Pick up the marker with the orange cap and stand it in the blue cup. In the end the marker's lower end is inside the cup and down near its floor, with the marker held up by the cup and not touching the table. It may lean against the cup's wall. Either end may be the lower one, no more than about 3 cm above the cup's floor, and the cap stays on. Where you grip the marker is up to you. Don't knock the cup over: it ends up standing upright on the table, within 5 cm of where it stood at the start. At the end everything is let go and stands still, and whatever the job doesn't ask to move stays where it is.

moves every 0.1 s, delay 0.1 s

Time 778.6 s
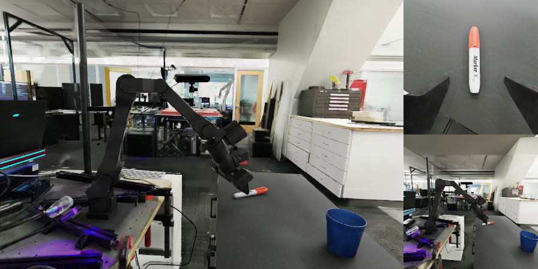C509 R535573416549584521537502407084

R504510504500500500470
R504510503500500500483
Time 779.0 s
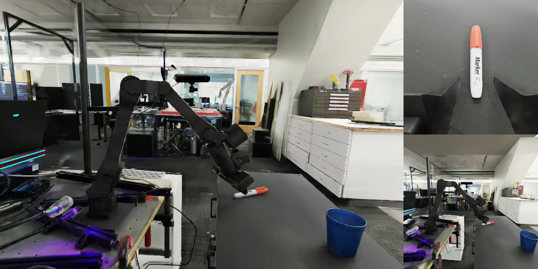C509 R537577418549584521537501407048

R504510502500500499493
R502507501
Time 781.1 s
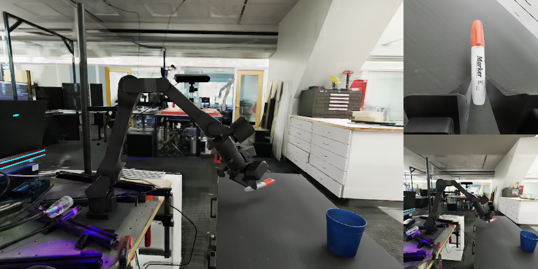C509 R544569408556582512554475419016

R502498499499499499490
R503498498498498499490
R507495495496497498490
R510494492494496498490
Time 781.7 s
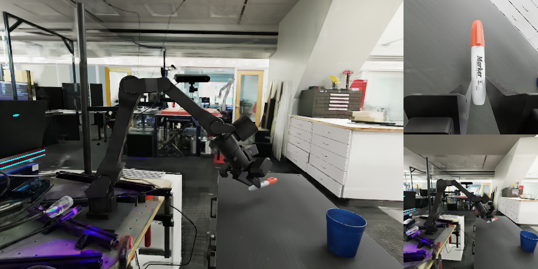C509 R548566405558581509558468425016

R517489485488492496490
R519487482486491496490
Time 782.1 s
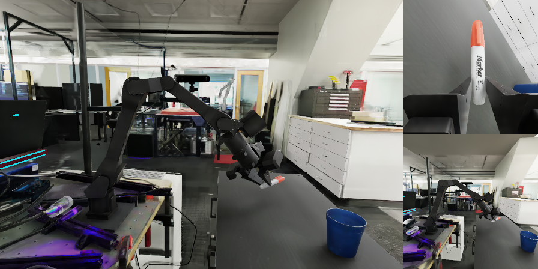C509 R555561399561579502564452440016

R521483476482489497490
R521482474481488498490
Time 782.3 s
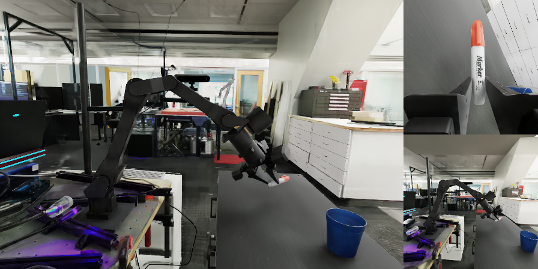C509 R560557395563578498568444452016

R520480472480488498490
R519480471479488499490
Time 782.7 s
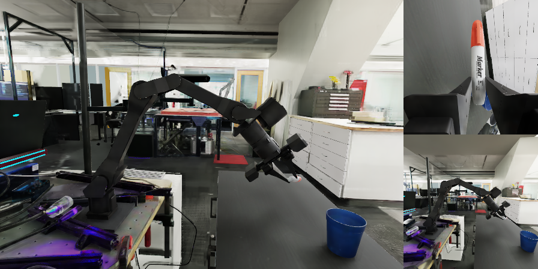C509 R568550384565575488573433482016

R516480467478488501490
R514480468478489502490
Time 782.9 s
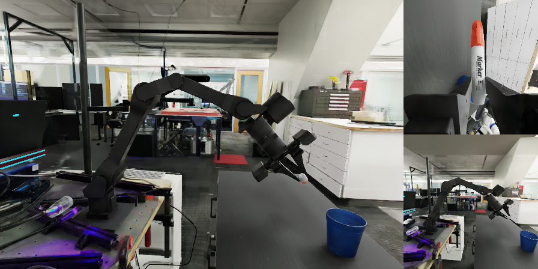C509 R571546378567572483573432499016

R512481468478489503490
R510481468478490503490
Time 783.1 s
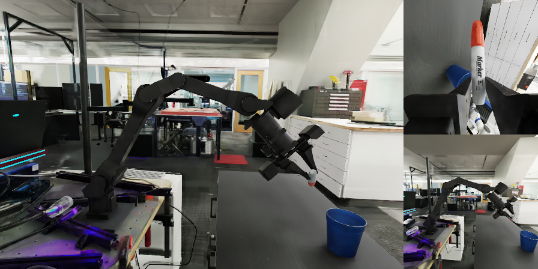C509 R574542372567571477574435515016

R509481469479490504490
R507483470480491505490
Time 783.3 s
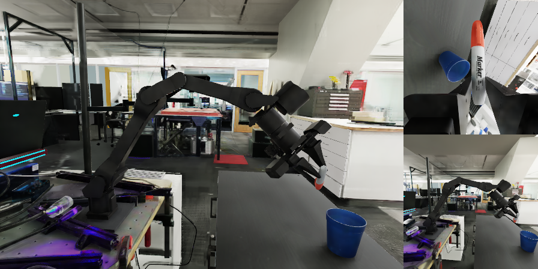C509 R576538366567568472574440530016

R505483471481492505490
R504485474483493504490
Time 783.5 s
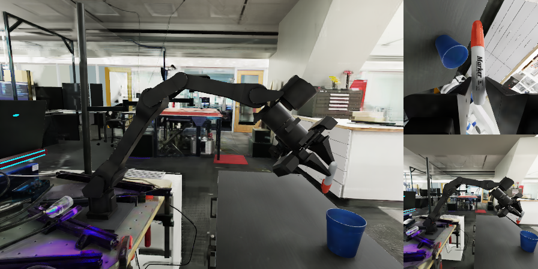C509 R577535361567567467574447542016

R503486476484493505490
R502487477486494505490
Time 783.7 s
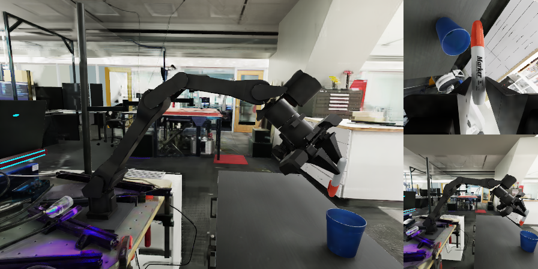C509 R578532356567565464572454551016

R502489481487495505490
R500492483489496504490
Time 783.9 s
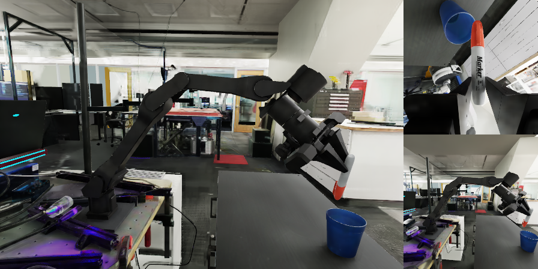C509 R579530352566564460572461558016

R500493487492496503490
R500495491495497502490
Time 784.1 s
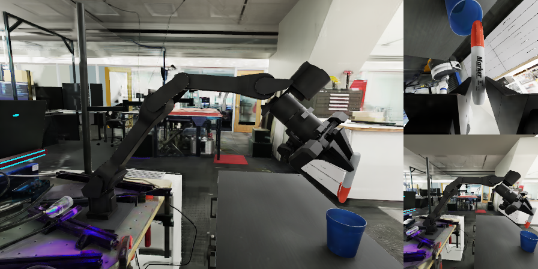C509 R579529350566563459571467563016

R500498494497499501490
hold
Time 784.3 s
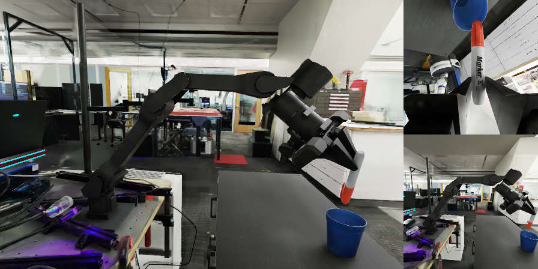C509 R579528348566562458570468564016

hold
hold
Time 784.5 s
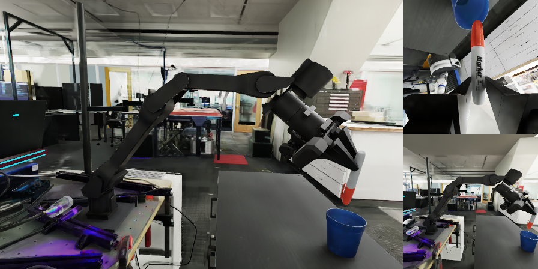C509 R579528348566562458570469564016

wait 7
R502506500
R506525502
R508545503
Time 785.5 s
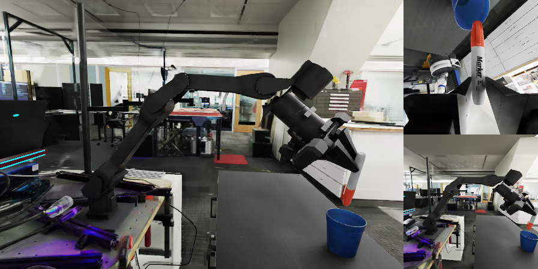C509 R579532348566562458570469564016

R506559504
R502556504
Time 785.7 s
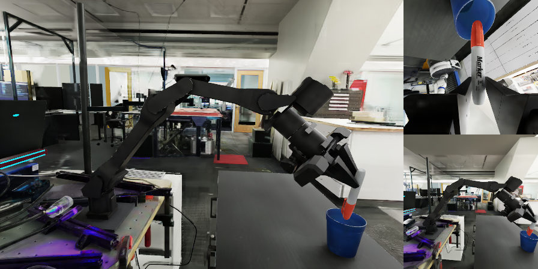C509 R581544349566562458570469564016

R499538504
R499516502
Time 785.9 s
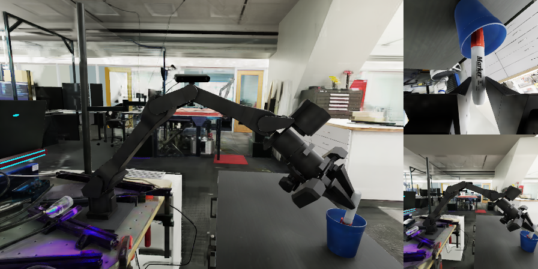C509 R580553350566562458570469564016

R500502501
hold
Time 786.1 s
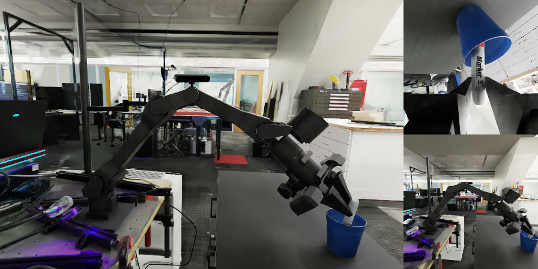C509 R580553350566562458570469564016

hold
hold
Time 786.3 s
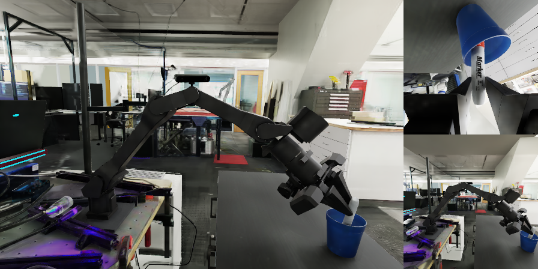C509 R580553350566562458570469564016

hold
R501505501
R502510502
R501508501500500500529
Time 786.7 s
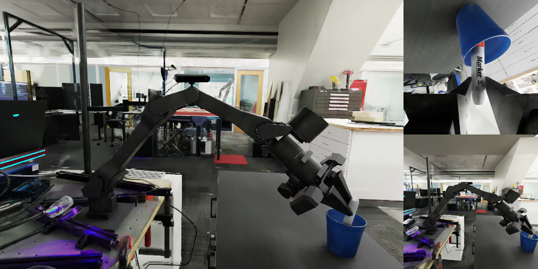C509 R581554350566562458570469564016

R500504501500500501529
R500501500500500500525
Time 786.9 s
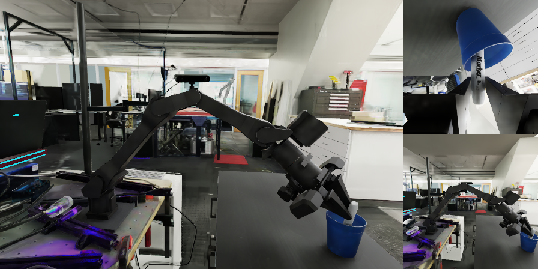C509 R581555351566562458570469564039

R500500500500500500505
hold
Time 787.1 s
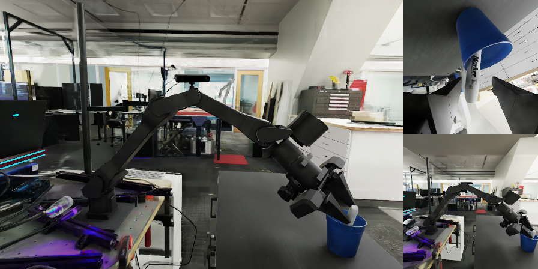C509 R581555351566562458570469564046

hold
hold
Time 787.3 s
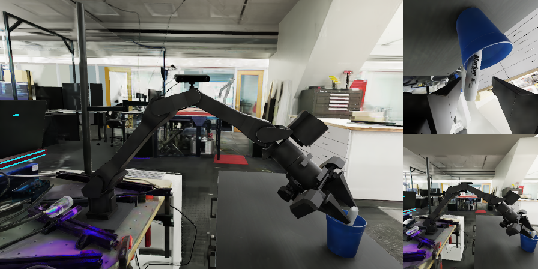C509 R581555351566562458570469564046

R495494503500500500520
R491488506500500500520
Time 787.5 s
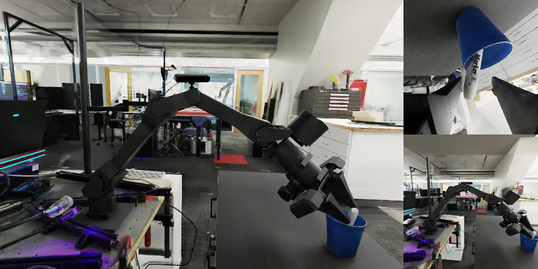C509 R580555351566562458570469564053

R480472513500500500513
R472459518
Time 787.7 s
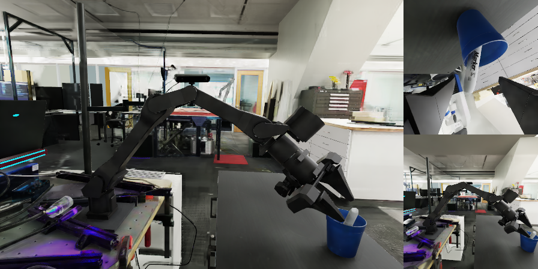C509 R577550353566562458570469564067

R475461515
R482471510
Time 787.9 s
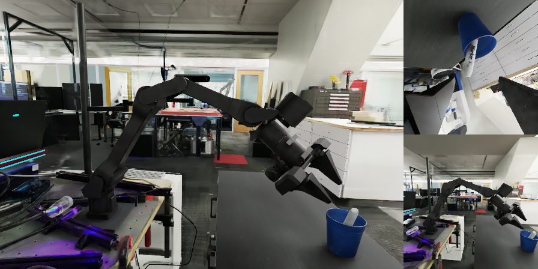C509 R572541357566562458570469564067

R490486504
R497495502
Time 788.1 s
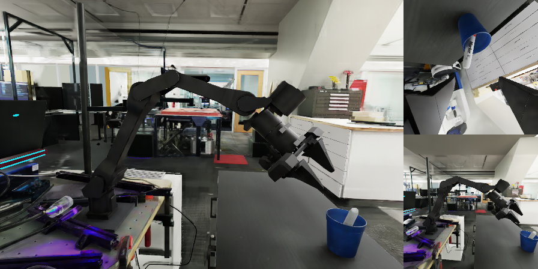C509 R569537358566562457570469564067

hold
hold
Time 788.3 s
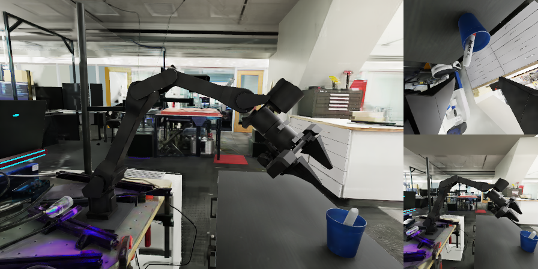C509 R569537358566562457570469564067

hold
hold
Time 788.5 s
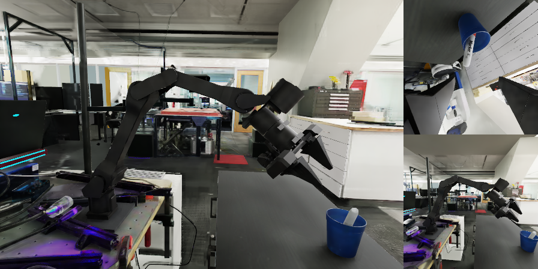C509 R569537358566562457570469564067

hold
hold
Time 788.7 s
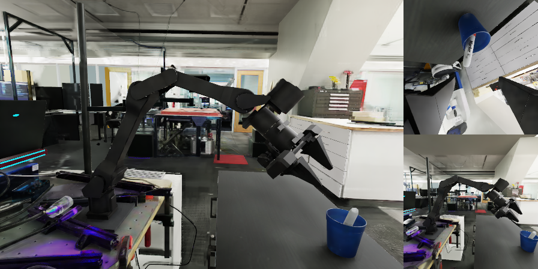C509 R569537358566562457570469564067

hold
hold
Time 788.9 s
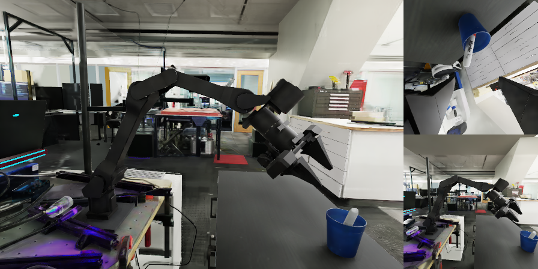C509 R569537358566562457570469564067

hold
hold
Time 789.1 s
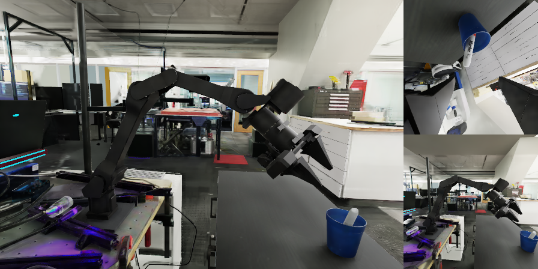C509 R569537358566562457570469564067

hold
hold
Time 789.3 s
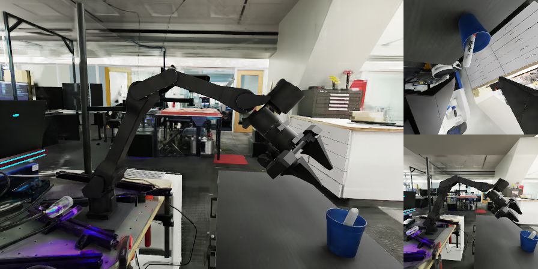C509 R569537358566562457570469564067

done
